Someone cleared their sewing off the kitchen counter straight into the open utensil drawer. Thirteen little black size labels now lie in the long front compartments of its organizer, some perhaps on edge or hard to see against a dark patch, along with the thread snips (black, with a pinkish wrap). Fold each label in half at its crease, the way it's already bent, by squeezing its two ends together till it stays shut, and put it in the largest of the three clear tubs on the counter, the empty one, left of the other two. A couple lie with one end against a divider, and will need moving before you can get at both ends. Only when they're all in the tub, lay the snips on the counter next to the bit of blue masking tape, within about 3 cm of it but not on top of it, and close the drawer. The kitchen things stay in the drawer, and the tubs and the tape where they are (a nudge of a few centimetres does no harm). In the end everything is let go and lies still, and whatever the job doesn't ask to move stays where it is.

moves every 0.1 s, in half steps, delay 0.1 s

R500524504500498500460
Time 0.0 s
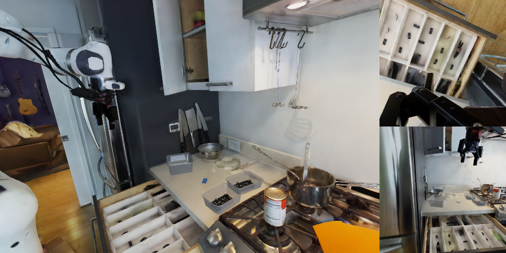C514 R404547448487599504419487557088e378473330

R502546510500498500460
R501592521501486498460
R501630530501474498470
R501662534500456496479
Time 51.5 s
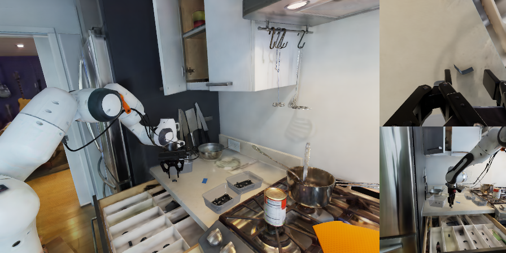C514 R467637492500600499400500500047e419513399

R496496498
R496498498
R496498498
R497498496
R499498497
R499498497
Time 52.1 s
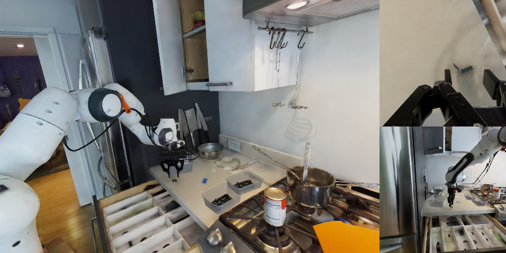C514 R467637492500600500400500500047e420513399

R499498497
R497498496
R497498496
R500512496500518500500
R501526494500534500500
R501534494500530500500
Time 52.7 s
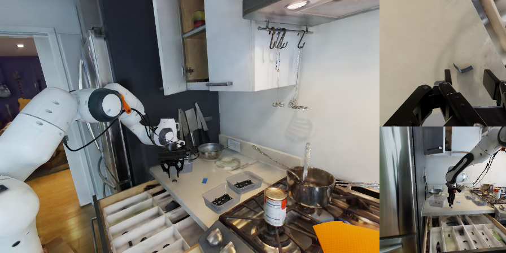C514 R467637492500600500400500506047e420514399

R502540496500520500500
R502538501503512499500
R505536504503508499500
R505526507504506497500
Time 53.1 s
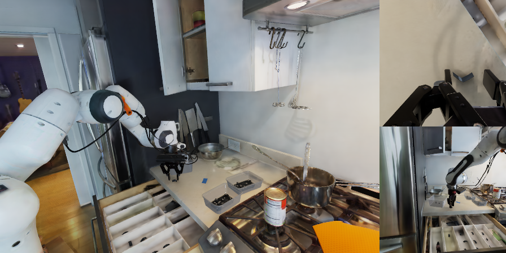C514 R467641491499600498401499513047e420515400

R505518509504504497500
R506514510505504498500
R505510512505504498500
R506510510505504498500
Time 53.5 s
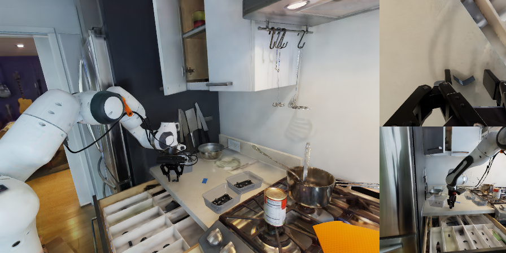C514 R467642491499600498401499513047e420516400

R505512509
R504510506
R500510504
R498506504
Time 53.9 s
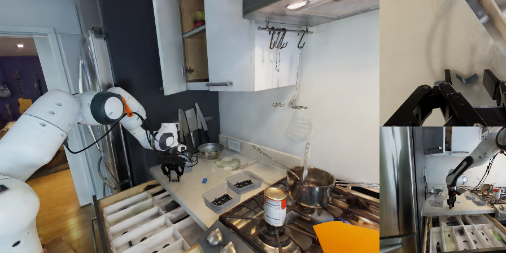C514 R467643491499600500401499515047e420516401

hold
hold
hold
R503496499
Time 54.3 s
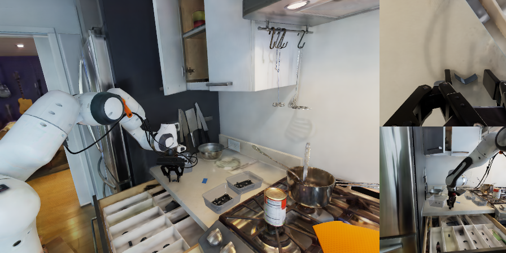C514 R467644492500600500401500515047e420517401

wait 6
R500498500500500500460
R498498499500500500460
R498498499500500500460
R499498497500500500468
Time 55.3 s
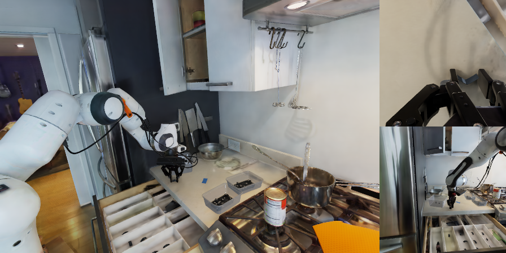C514 R467644492500600500401500515023e420517401

R499500497500500500477
R499500497500500500486
hold
hold
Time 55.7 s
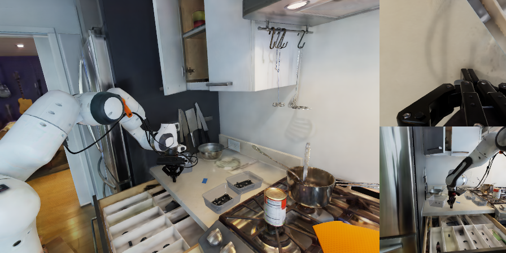C514 R467644492500600500401500515004e420516401

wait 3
R498478499
R500454500
R504410515503496499497
R507374528504494495497
R514362558515482487497
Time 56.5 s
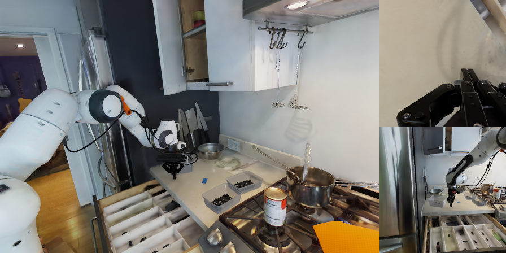C514 R469635495501600503401501515004e419513399

R521364588525472481497
R530410617533464474497
R537458638539460470497
R543526645537460469497
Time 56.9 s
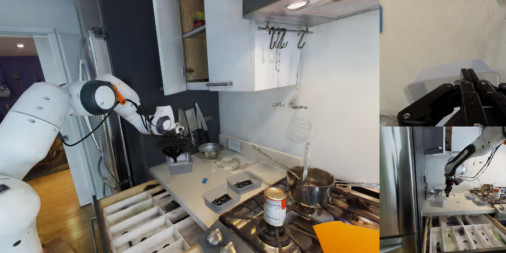C514 R472615509510597521401510503004e417509398

R545578649536462471497
R543608630527472477497
R541618611519480485497
R536598586510488489497
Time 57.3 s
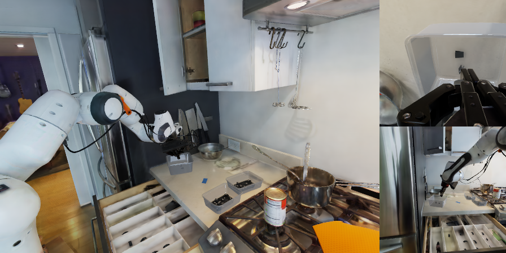C514 R475626525517592536403521491004e419520403

R532572571506492492497
R527546558505494494497
R521532548504494495497
R515520538502494496497
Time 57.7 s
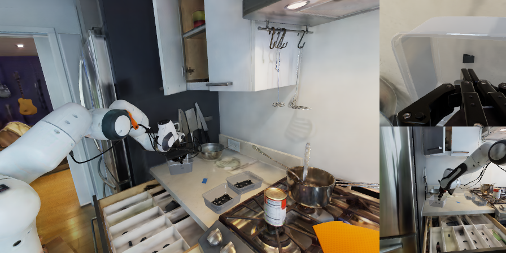C514 R478635531518590539403523491004e421532407

R510514529502494496497
R507512521499494497497
R506510516499494497497
R505510513499494497497
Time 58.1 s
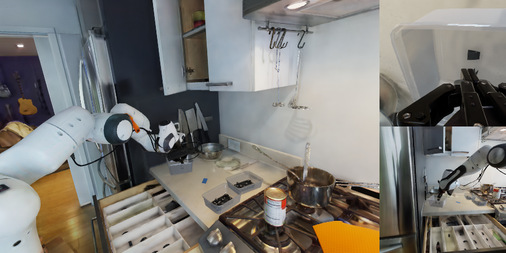C514 R479635533518590540403524491004e422536408

R505512513499494497497
R507508512
R507502512
R508494511
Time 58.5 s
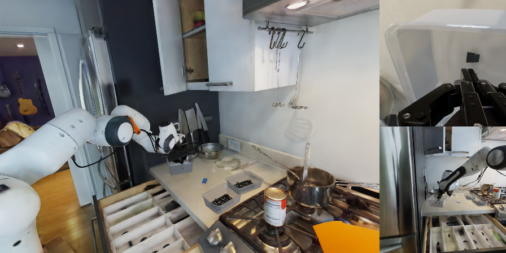C514 R479638534518590539404524488004e422538408

R505490507
R503492504
R500494500
hold
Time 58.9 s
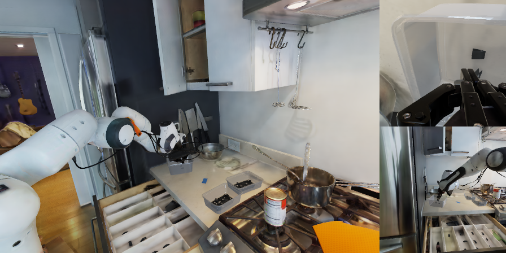C514 R480636535518590540404525488004e422539408

R497502496
R497502496
R497502496
R497502496
R497502496
R497502496
R497500496
hold
R497500496500500500514
R499498497500500500513
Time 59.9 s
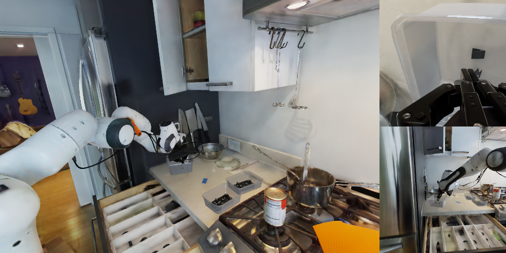C514 R479637535518590540404525488005e422539408

R491476491500500500511
R485452486
R462414464
R440384442497500501500
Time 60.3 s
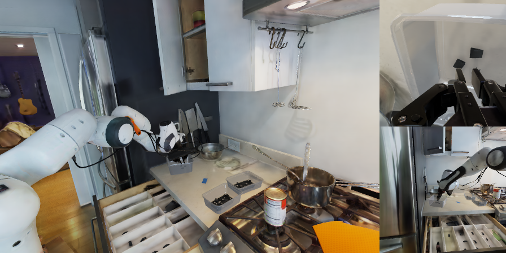C514 R478634534518590540404525488017e421534407

R405386407490498502500
R380398377484496506500
R361442352476492508500
R353482337471490510500
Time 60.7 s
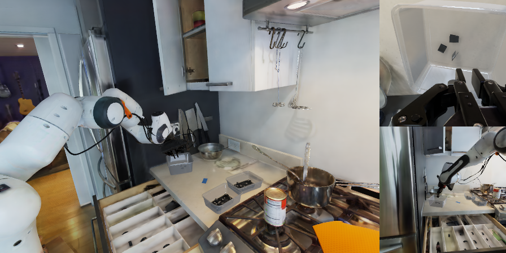C514 R464619525515592537404523482017e417516402

R359530333463486511531
R368558338461484512531
R381586353462484510528
R393600368462482510519
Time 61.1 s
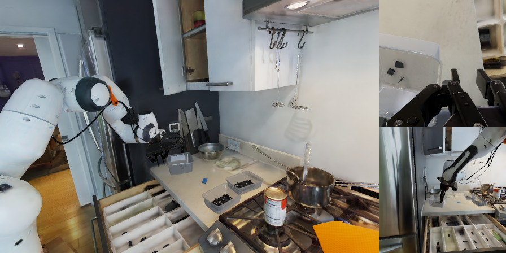C514 R443627504506598520405512470039e411503396

R409618385467482508509
R421628401470484507500
R438644421478488505500
R450660433485492504500
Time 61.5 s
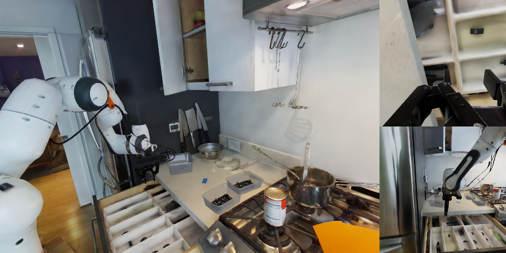C514 R429646487501600503408502460048e410506398

R466664452493496501500
R479666465
R494644481
R505622494502504496500
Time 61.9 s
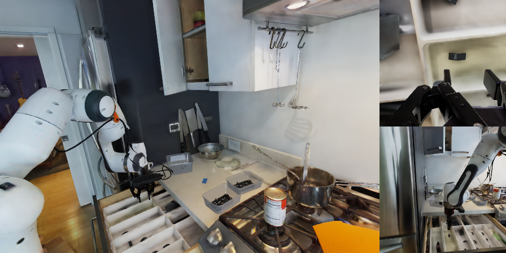C514 R422670478498600498410497457048e411516404

R514584509504506495500
R517556520504506495500
R520534523504506495500
R518524522503506495500
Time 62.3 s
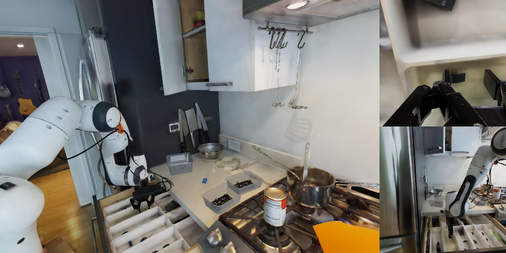C514 R421680476497600498410497457048e412524408

R518514522503506495500
R517510520503506495500
R516508517503506495500
R515508514503506495500
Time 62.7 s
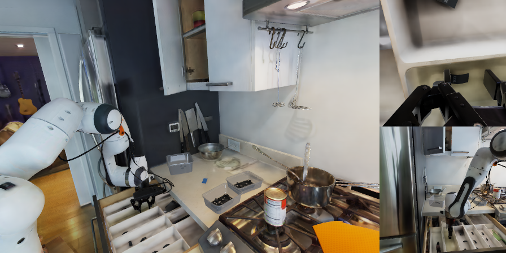C514 R421681477497600499410497457048e412525409

R515508514503506495500
R515508514503506495500
R514508513503504495500
R508506511
